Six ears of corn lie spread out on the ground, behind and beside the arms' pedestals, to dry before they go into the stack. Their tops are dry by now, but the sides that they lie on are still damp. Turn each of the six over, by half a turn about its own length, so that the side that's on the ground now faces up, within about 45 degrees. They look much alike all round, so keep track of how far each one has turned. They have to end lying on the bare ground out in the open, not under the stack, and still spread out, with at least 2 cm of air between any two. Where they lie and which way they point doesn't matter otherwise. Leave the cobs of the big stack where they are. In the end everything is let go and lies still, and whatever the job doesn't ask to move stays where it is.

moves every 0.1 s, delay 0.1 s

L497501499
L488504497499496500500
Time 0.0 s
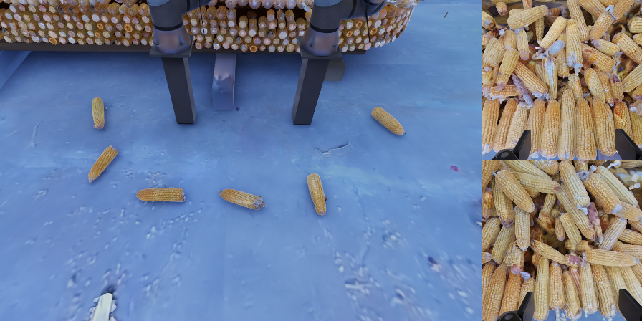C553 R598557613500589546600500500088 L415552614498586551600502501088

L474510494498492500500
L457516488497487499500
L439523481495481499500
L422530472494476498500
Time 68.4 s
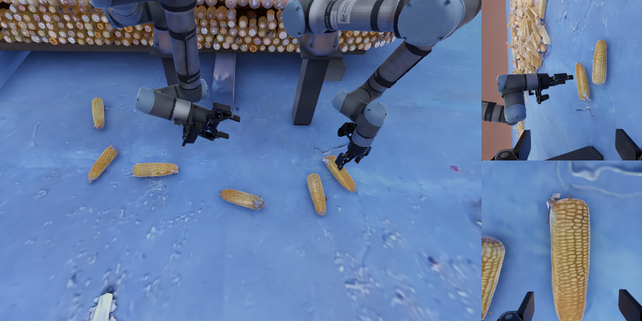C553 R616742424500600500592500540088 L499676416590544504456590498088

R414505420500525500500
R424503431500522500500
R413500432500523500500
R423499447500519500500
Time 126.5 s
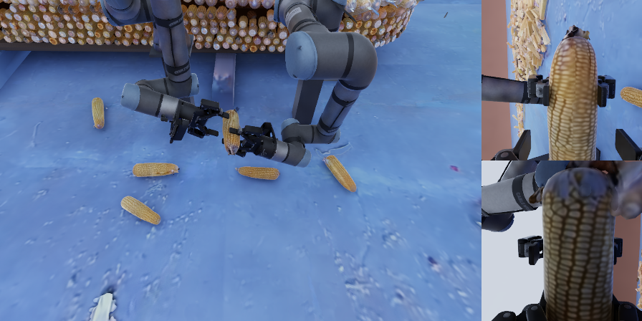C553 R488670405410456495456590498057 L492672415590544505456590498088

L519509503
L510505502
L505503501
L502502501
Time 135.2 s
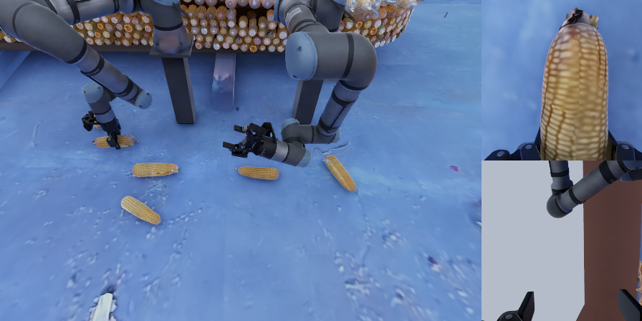C553 R488670405410456496456590498087 L357756467500600500490500599059

hold
hold
hold
hold
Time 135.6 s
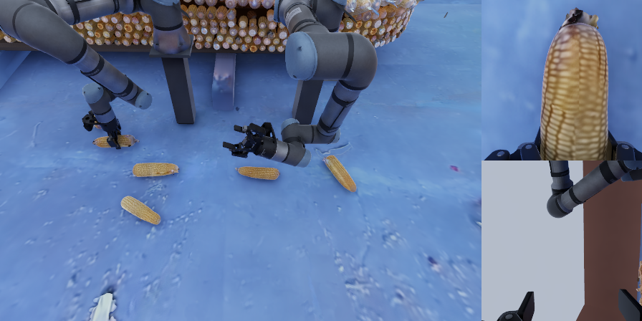C553 R488670405410456496456590498087 L357757468500600501490499599059

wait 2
L500503500
L500510500
L500514500
L500513500
L500509500
L500505499
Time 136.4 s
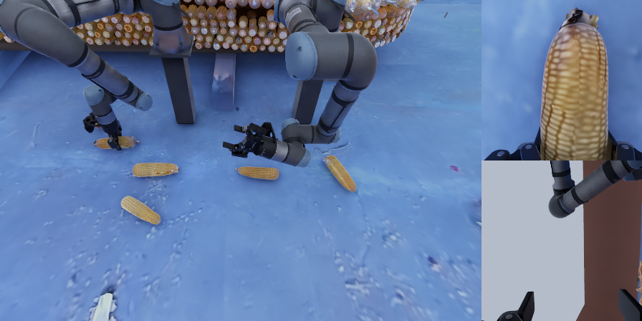C553 R488670405410456496456590498087 L357760468501600501489499599059

L500502499
hold
hold
hold
L500500500499500501529
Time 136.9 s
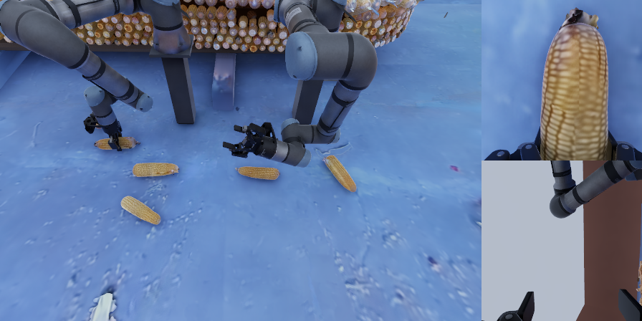C553 R488670405410456496456590498087 L357760468500600501490499599059

L500500500500501501529
L500500500500500500529
L500500501500500500529
L500480501500500500528
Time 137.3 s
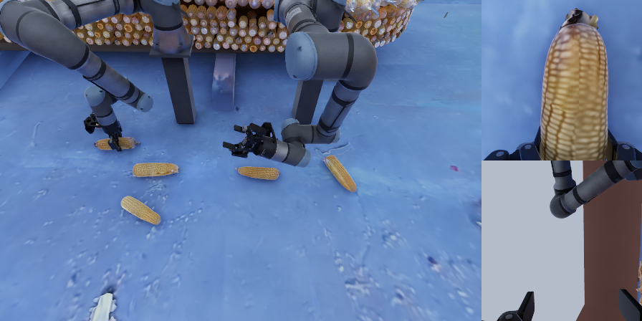C553 R488670405410456496456590498087 L357761467500600500490500599069

L501460501500500500511
L500441500
L499428499
L499442499
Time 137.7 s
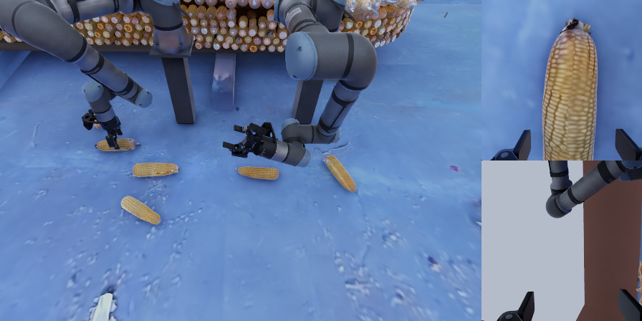C553 R488670405410456496456590498087 L357753468500600500490500599088

L500459499
L500476499
L500488499
L499494499
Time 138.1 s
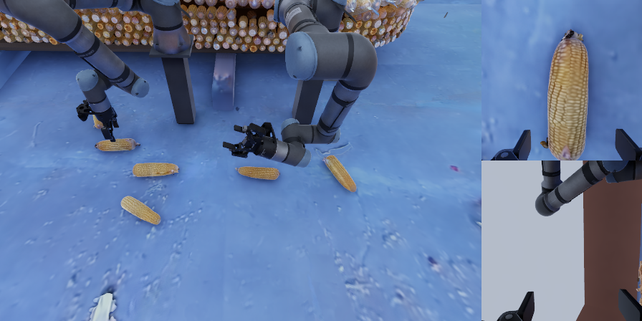C553 R488670405410456496456590498087 L357742468500600500490500599088

L499497499
L499498499
hold
hold
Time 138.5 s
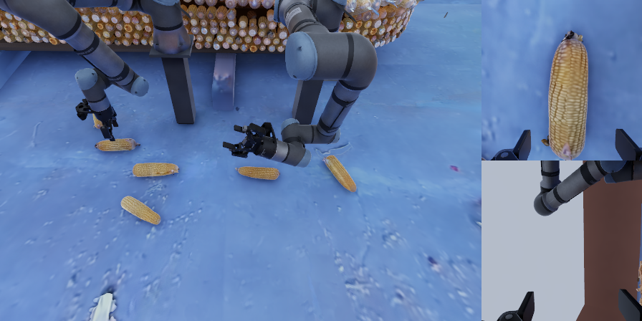C553 R488670405410456496456590498087 L357741468500600500490500599088

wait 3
L494501504500504500500
L479502514500516500500
L458503530500533500500
L434504551500552500500
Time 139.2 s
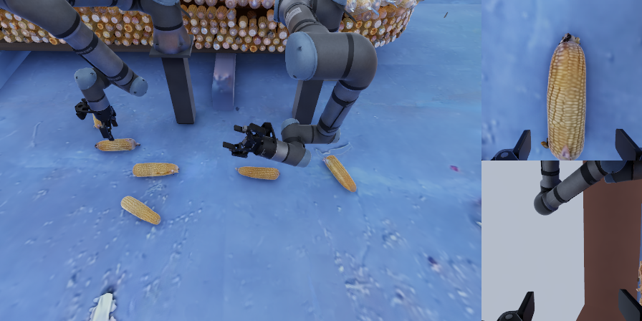C553 R488670405410456496456590498087 L355741469500600500494500600088

L415503574500568500500
L405501597500580500500
L424499582500564500500
L427497595500566500500
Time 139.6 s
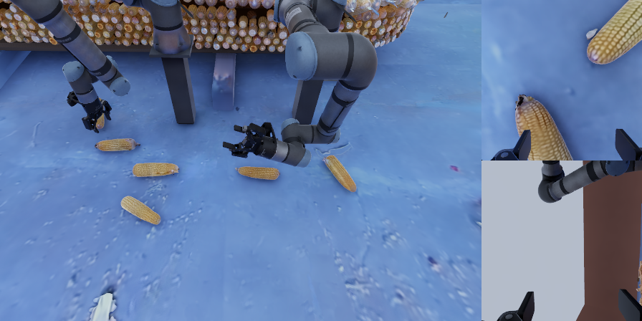C553 R488670405410456496456590498087 L337742484500600500544500590088

L435495600500564500500
L443493602500561500500
L455494588500551500500
L471495563500535500500
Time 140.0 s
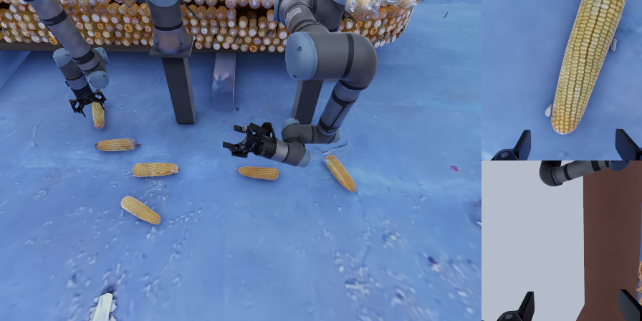C553 R488670405410456496456590498087 L320741506500600500583500555088

L483496539500521500500
L492498520500511500500
L496499509500506500500
L498499504
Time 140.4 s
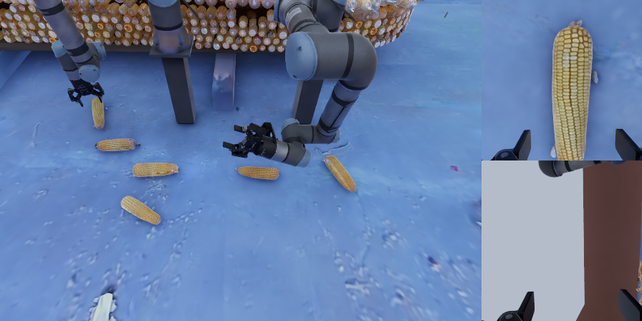C553 R488670405410456496456590498087 L315740518500600500594500535088

L499499502
hold
hold
hold
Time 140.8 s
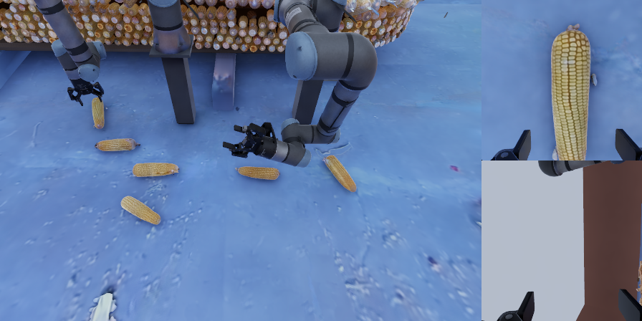C553 R488670405410456496456590498087 L314740519500600500595500533088

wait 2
L500513497
L500542495
L503571493
L506579493
L507564495
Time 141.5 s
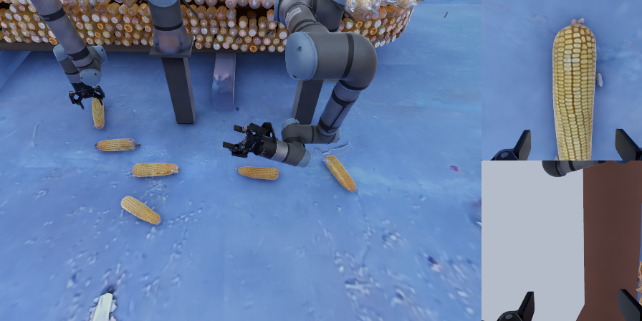C553 R488670405410456496456590498087 L314747518500600500595500533088

L506544497
L505525499
L503513500
L502507500
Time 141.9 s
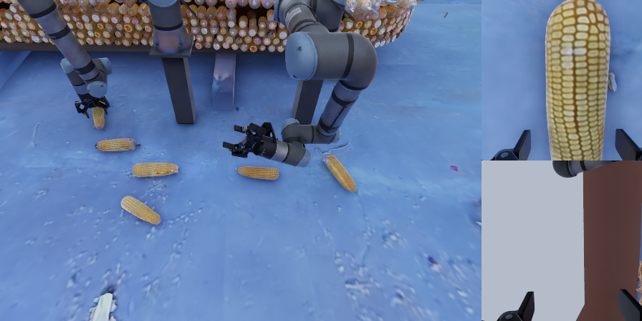C553 R488670405410456496456590498087 L315759517500600500594500533088

L502504500
L502503500
hold
hold
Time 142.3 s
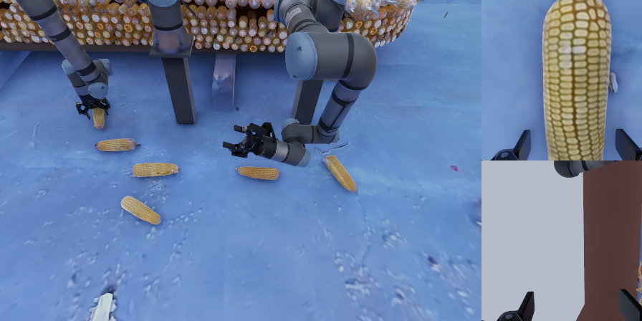C553 R488670405410456496456590498087 L315761517500600500594500533088

hold
hold
hold
L499501500500501500460
L499503500500501500460
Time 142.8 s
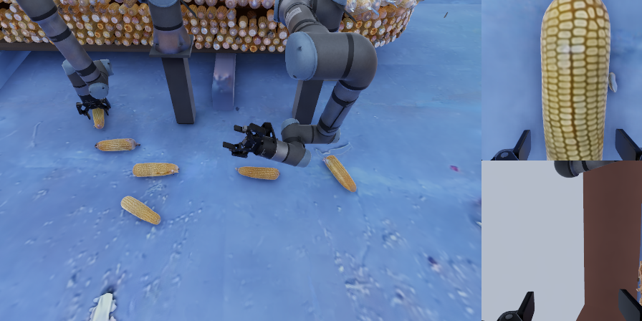C553 R488670405410456496456590498087 L316761517500600500594500533088

L499503500500500500460
L500503500
L500502500500500500460
L500501500500500500460
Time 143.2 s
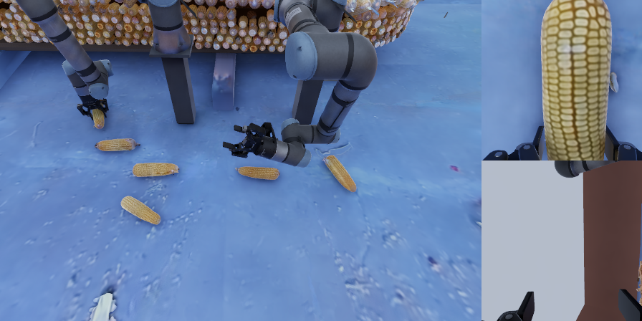C553 R488670405410456496456590498087 L315761517500600500595500532058

L500501500500500500460
L500500500500500500460
L500490500500500500460
L500480500
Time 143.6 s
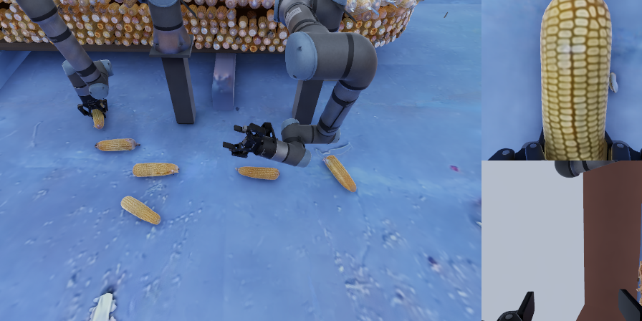C553 R488670405410456496456590498087 L315761517500600500595500532053

L500481500
L498483499
L498489499
L498494499
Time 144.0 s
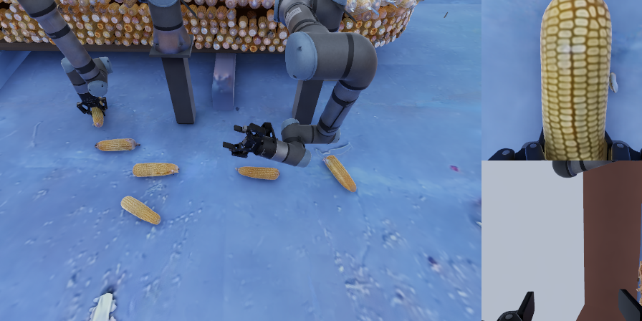C553 R488670405410456496456590498087 L316758517501600500595499532053

L498496500
L499498500
hold
hold
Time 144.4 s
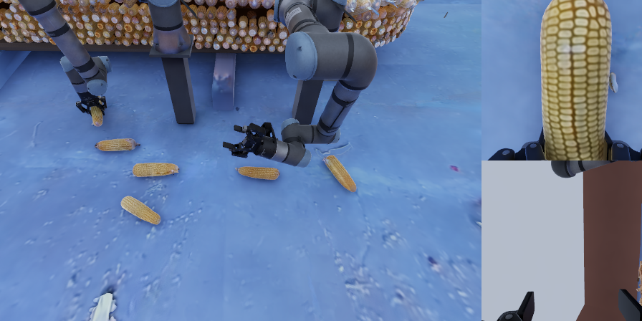C553 R488670405410456496456590498087 L316757517500600500595500532053

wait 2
L499497490499496500490
L500487462497486500490
L504472422493472500490
L514456380489457500490
L515461394491462500490
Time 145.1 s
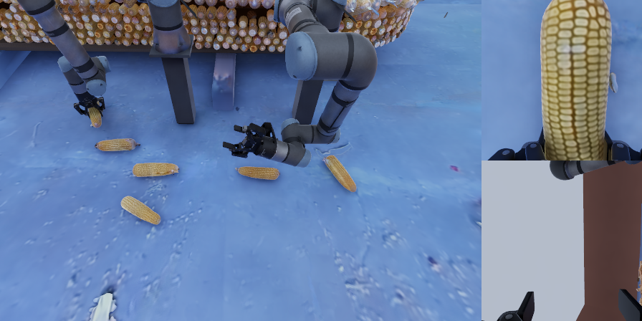C553 R488670405410456496456590498087 L316754509500600498591501542053

L529451373489454499490
L526463405492465499490
L541455389490458499490
L554451383488454499490
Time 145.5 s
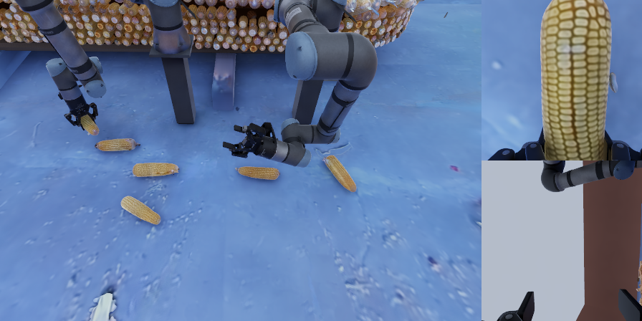C553 R488670405410456496456590498087 L321743481503599490571505570053

L547460406490462499490
L553460411490462499490
L545468431493470499490
L534477452495479499490
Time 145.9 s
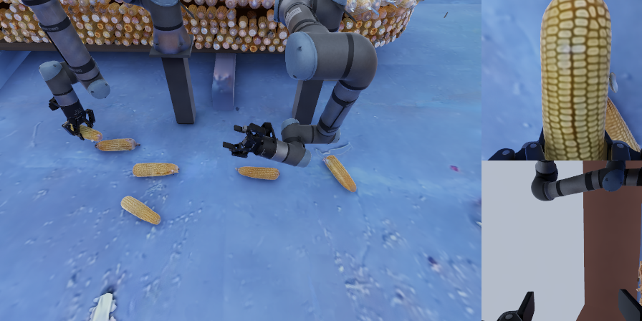C553 R488670405410456496456590498087 L332733457508598483544512589053

L522486470497487499490
L513492484498493499490
L507497492499496499490
L503498496
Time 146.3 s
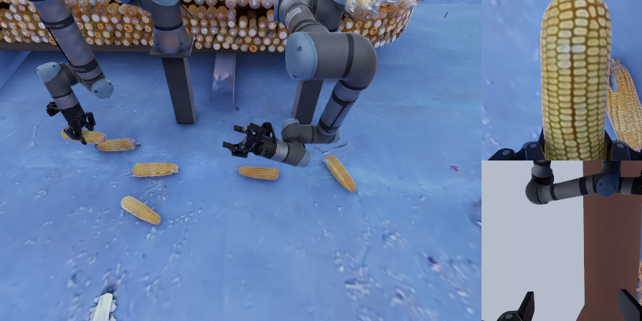C553 R488670405410456496456590498087 L339729448512598481531514594053

L502499498
hold
hold
hold
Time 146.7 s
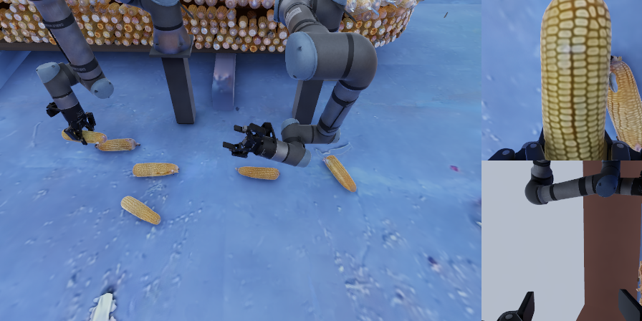C553 R488670405410456496456590498087 L339728447513597481530514594053

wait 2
L504498494499498500490
L520493475495491499490
L546483448490480497490
L580470419483466494490
L572473429485470494490
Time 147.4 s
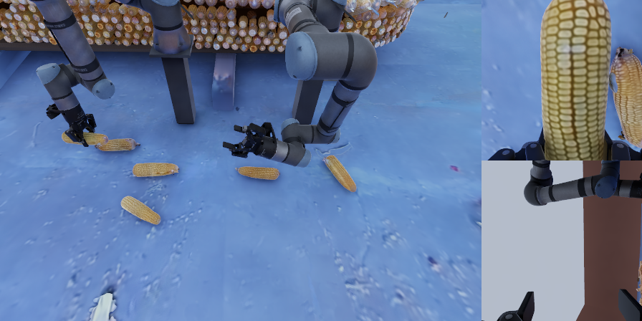C553 R488670405410456496456590498087 L344727442515597479523518596053

L602462414480460492490
L580470437484469493490
L615457426479458491490
L591466445483467493490
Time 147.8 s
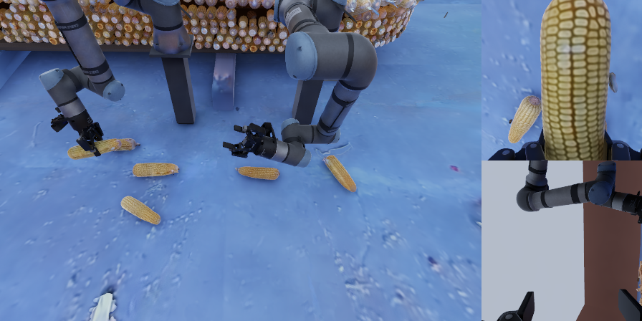C553 R488670405410456496456590498087 L365719423528591471496531595053

L630450438477456489490
L603460455482466491490
L641444455476455487490
L610456469482465490490
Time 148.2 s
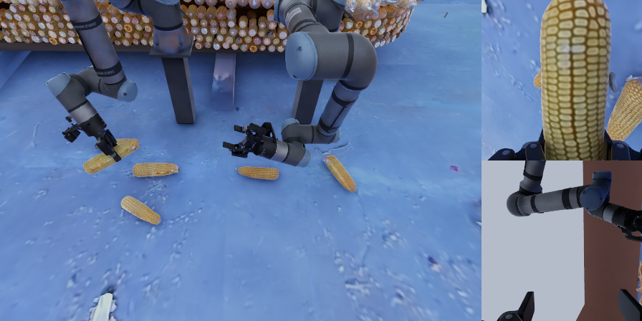C553 R488670405410456496456590498087 L391709409545584468470547583053

L644440475476455486490
L611453485482465489490
L640438495477456485490
L607452501482467488490
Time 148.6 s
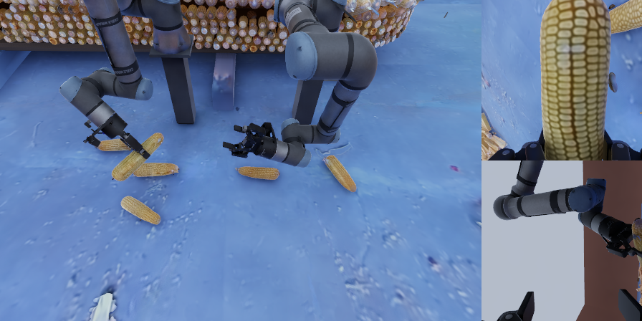C553 R488670405410456496456590498087 L422696402563573473452564560053

L628440513478460484490
L596454514483470487490
L610445525481465484490
L611442534481464482490
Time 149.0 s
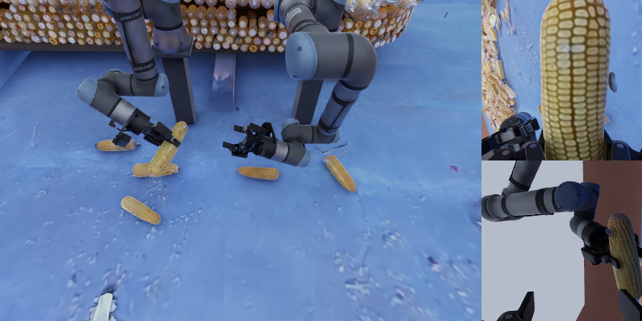C553 R488670405410456496456590498087 L450684403578561484446578532053

L588453530485471486490
L580455533486473486490
L559465528489479489490
L540475521492486492490
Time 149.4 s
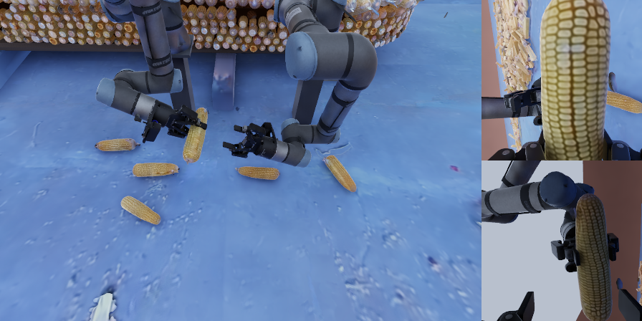C553 R488670405410456496456590498087 L473672410587549498451587507053

L525485514495491495490
L513492508497495497490
L507496504
L503498502
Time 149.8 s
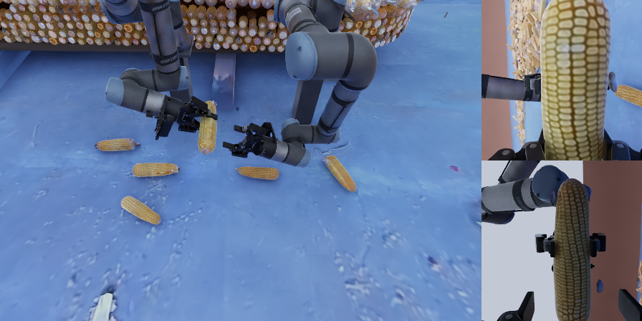C553 R488670405410456496456590498087 L480667414590544504456590498053

L501499501
hold
hold
hold
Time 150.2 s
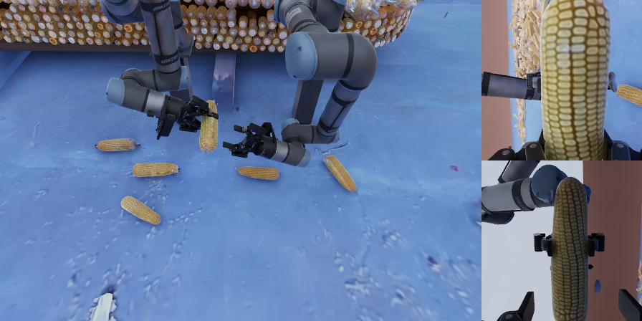C553 R488670405410456496456590498087 L481667415590544505456590497053

hold
L505503499
L518510498
L536519498501500501490
L551527500
L558530503
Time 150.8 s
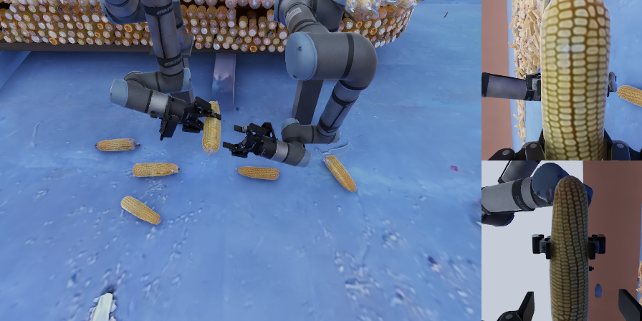C553 R488670405410456496456590498087 L485668414590544505456590497053

L552526505
L537519505
L523512504
L512507502
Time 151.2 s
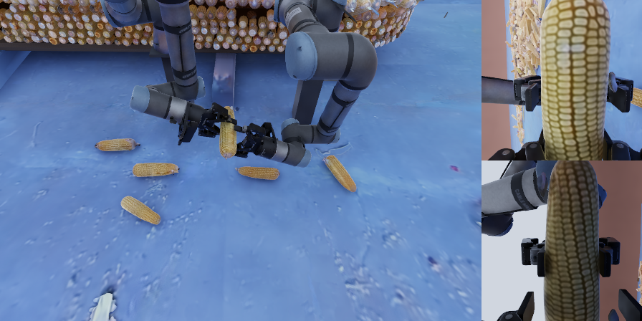C553 R488670405410456496456590498087 L497674415589544505456590498053

L506505501
L503503500
L501503500
L501502500
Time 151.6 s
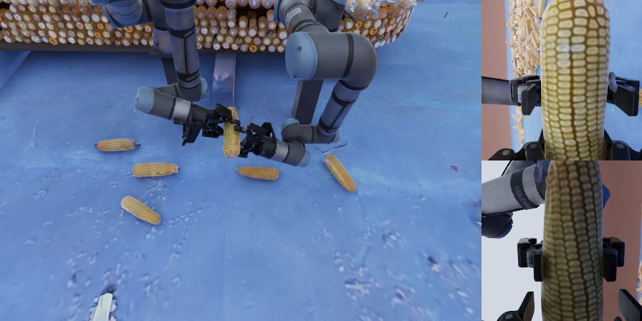C553 R488670405410456496456590498087 L499675416589544505456590498053

hold
hold
hold
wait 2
R500500500500500500460
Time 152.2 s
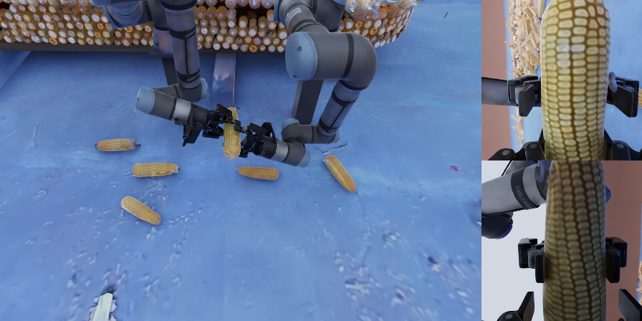C553 R488670405410456496456590498087 L499676416589544505456590498053

R500500500500500500460
R500500500500500500460
hold
R500500500500500500460
